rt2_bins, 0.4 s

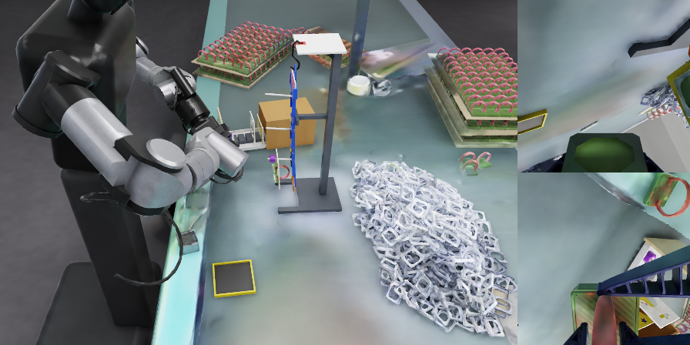R 314 33 135, -2 69 -73, -57 59 57, 21. L 311 49 126, 56 -57 -60, 83 42 38, 44. Camera 384 -1032 962, 1 78 -63, 100 -2 -1

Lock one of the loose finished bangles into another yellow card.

0 128 117 139 128 128 128 201 128 128 128 128 128 128 178
